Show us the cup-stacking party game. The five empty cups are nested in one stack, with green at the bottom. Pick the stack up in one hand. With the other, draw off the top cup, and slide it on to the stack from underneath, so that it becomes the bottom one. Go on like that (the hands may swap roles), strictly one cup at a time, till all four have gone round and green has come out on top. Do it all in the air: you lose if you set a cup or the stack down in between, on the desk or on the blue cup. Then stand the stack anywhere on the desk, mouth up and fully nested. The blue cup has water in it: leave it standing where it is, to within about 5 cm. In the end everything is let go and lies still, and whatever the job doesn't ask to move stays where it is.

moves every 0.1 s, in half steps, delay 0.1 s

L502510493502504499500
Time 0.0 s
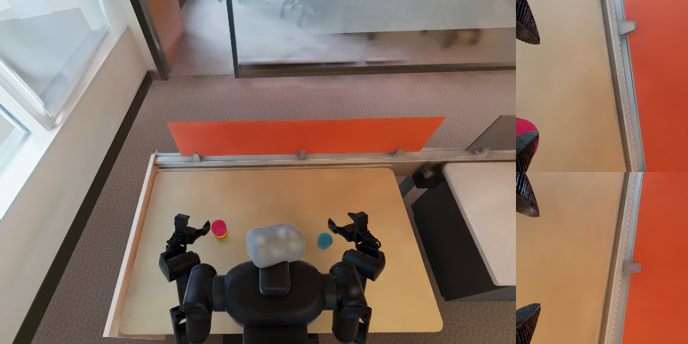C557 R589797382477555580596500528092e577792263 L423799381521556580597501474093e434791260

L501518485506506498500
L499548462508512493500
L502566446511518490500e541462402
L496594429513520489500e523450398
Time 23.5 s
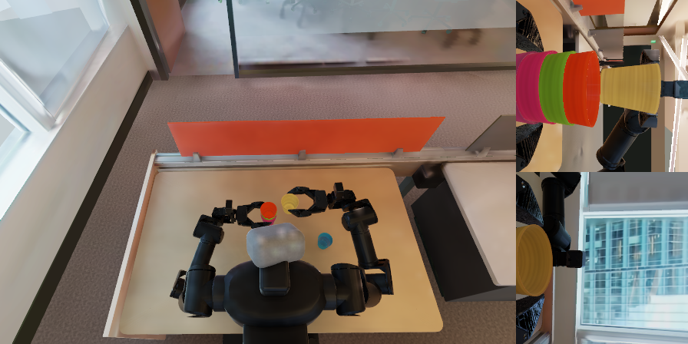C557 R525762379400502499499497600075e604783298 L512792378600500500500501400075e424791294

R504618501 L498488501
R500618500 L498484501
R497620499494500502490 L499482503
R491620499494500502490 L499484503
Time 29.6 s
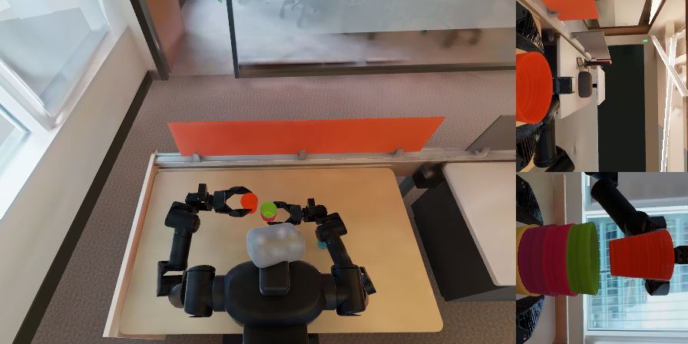C557 R501791379400498499499501600075e591790296 L489757378600498500500503400075e411784298

R500492500 L487620498494500500490
R500488500 L497622499494500500490
R500484500 L502622499e535522479
R500482500 L505622496e536520487
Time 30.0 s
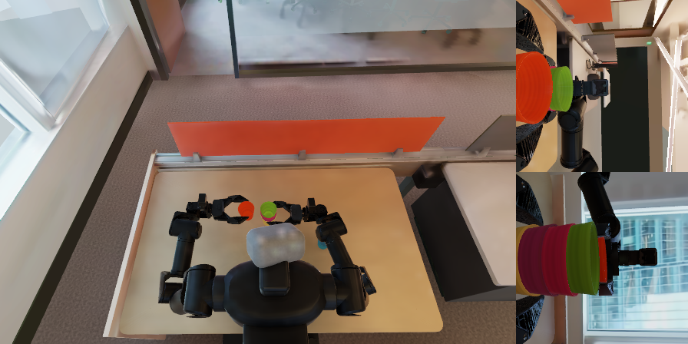C557 R501789379400498499499501600075e591790296 L486781378600499501501502400075e415787292

R500484500 L509620497
R501486502 L512620498
R501490502 L530610500496500501490
R501492502 L547598500
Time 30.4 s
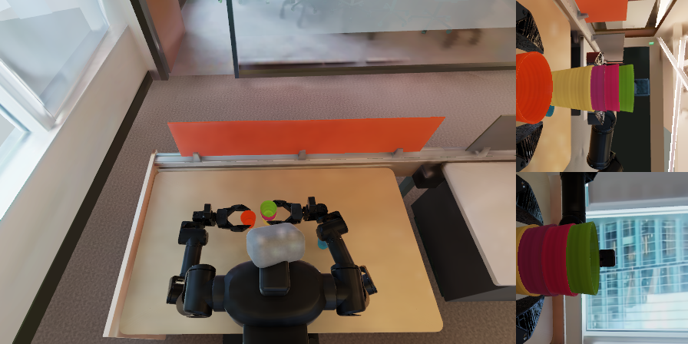C557 R501787379400498499499501600075e592789296 L489805378600500501501501400075e422791292

L570568498
L585546499e529506515
L587516498497502499490e517504513
L581504494
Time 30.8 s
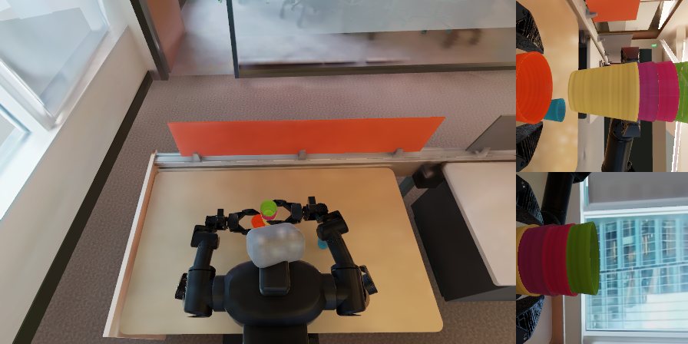C557 R501786379400498499499501600075e592789297 L504815379600500502502499400075e429793295

L554476495
L530456495
L511440496
L505432496e468492493
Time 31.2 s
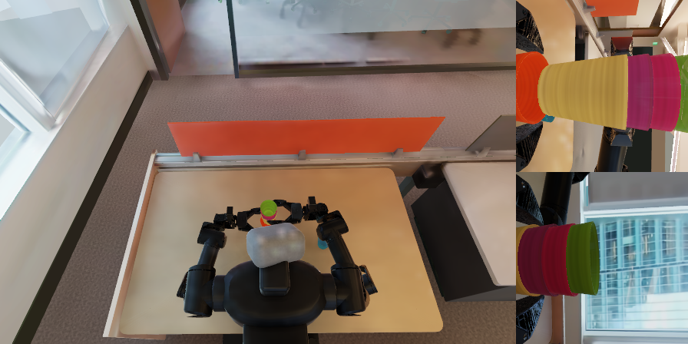C557 R501786379400498499499501600075e592789297 L512807378600500501500499400075e429793295

L501430497e467490497
L502440493
L502452495
L499466498
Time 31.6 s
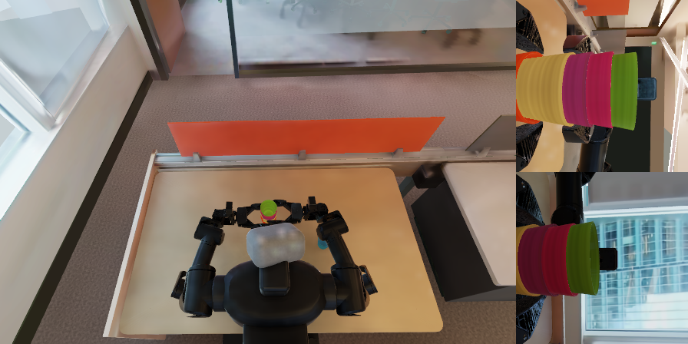C557 R501786379400498499499501600075e592789297 L512795378600500500500499400075e425791294

L500484500
L498494501
hold
hold
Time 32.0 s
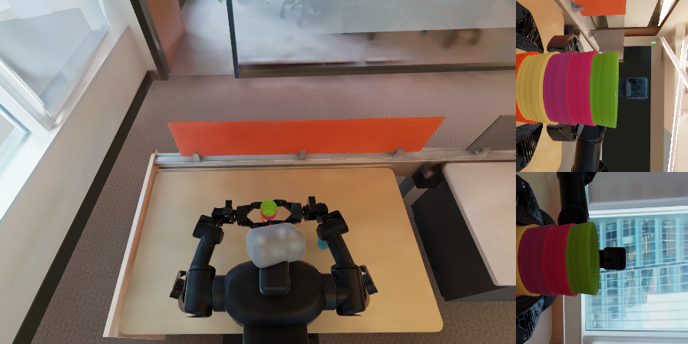C557 R501786379400498499499501600075e592789297 L512793378600500500500499400075e424791294

R502500499500500500518
R502500499500500500518
R502502499499500498516
R502502499499500498508
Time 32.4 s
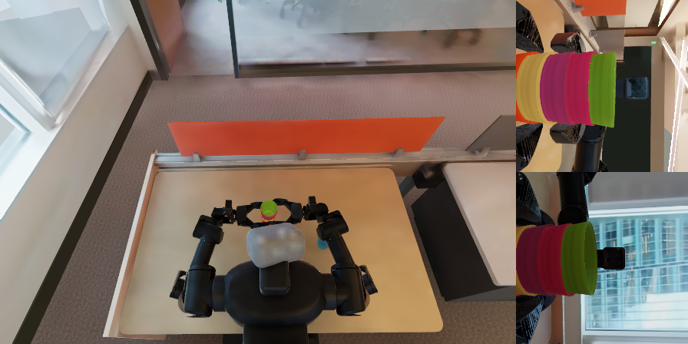C557 R501786379400499499499501600090e592789297 L512793378600500500500499400075e424791294

R515500499 L502510499
R528500501 L502520499
R558496500 L502546499498498501490
R579494501 L501566497498496501490
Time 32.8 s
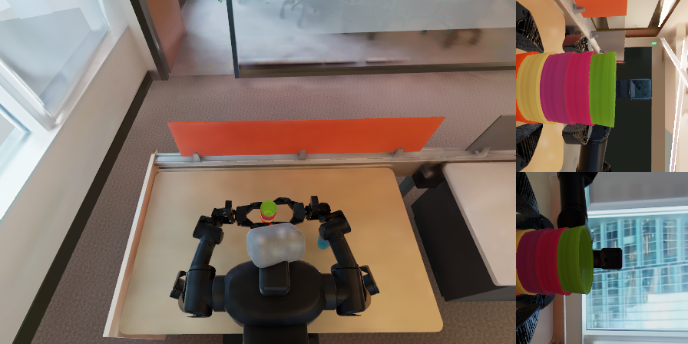C557 R507785378400498499499501600092e595788296 L511796379600500501501500400075e425792294

R591496503 L503592497498492501490
R590496501 L503606497498490501490
R567498503 L503612497496488501490
R544500503e507498495 L504610499496488501490
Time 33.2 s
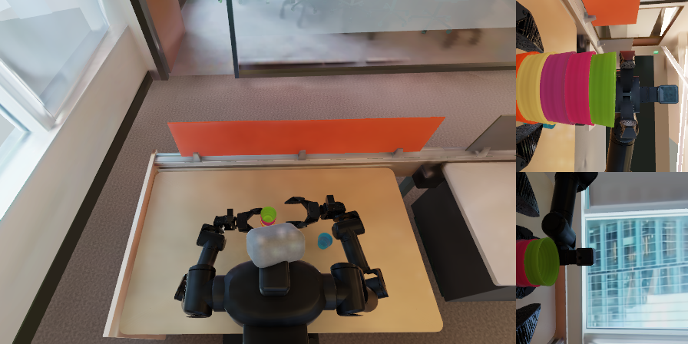C557 R524784379400499499499501600092e601785294 L511816379600501509509501400075e430793292

R519500499e499502496 L504598499496490499490
R507502502 L506584498496492499490
L504562501498494501490e508498523
L504548499e501496525
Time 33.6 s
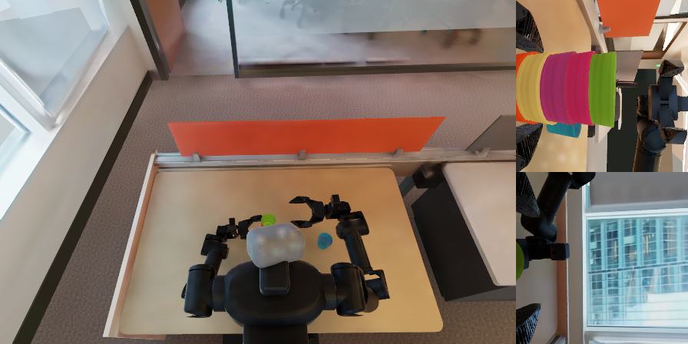C557 R526783379400499499499500600092e602785294 L512832379599501515515499401075e435794294

L502536495
L503528497
L506518498
L504514499
